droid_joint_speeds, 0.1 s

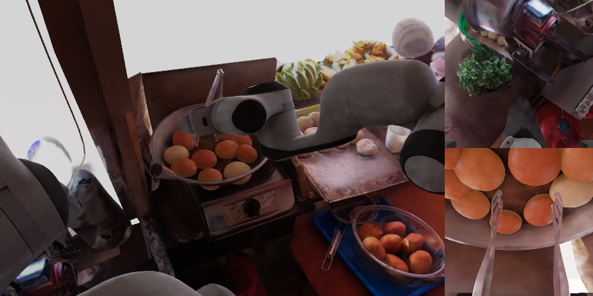R joints 58 22 -25 -104 -71 166 -45, 592 143 337, 81 16 -57, -20 98 -2, 57. L joints 32 -59 15 -153 13 95 35, 154 512 408, 0 -1 -100, 75 -66 0, 78. Camera -242 279 983, 72 -15 -67, -20 -98 0

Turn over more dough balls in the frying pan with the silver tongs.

[-0.66, -0.04, 0.77, 0.04, 1.37, -0.30, -1.56, 0.28, 0.00, 0.00, 0.00, 0.00, 0.00, 0.00, 0.00, 0.00]
